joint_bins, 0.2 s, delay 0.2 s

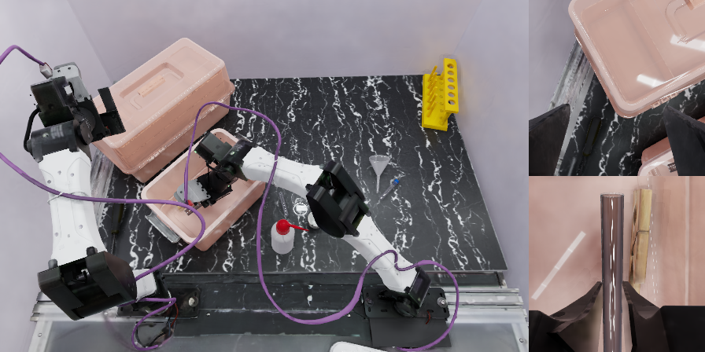R joints 56 141 122 -45 -27 -72, 279 200 47, -16 58 -80, 73 62 30, 18. L joints 20 74 82 -44 0 0, 335 428 297, 76 28 -59, 35 -94 0, 91. Camera -176 11 941, 50 3 -86, 1 -100 -3

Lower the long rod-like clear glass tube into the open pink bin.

128 130 127 131 128 128 32 128 128 128 128 128 128 255
